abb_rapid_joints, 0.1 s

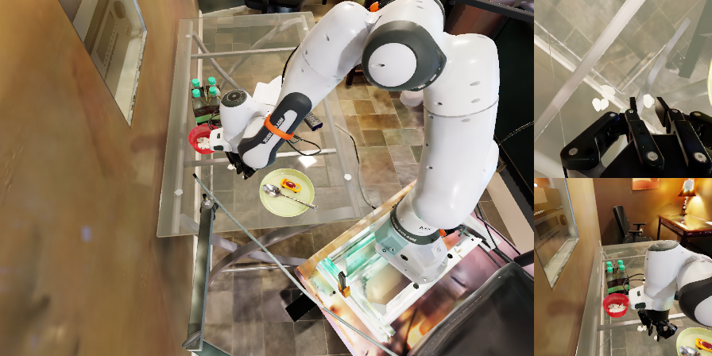R joints 15 27 14 -127 -13 153 -63, 464 281 21, -2 1 -100, -97 -23 2, 30. Camera -49 527 898, 44 -29 -85, -56 -83 0
MoveAbsJ [15.0,26.9,14.5,-127.5,-12.9,152.6,-63.4], vmax, fine, tool0;
g_MoveTo 30.4;

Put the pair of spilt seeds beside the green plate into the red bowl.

MoveAbsJ [15.4,25.8,14.4,-129.2,-14.6,153.5,-64.4], vmax, fine, tool0;
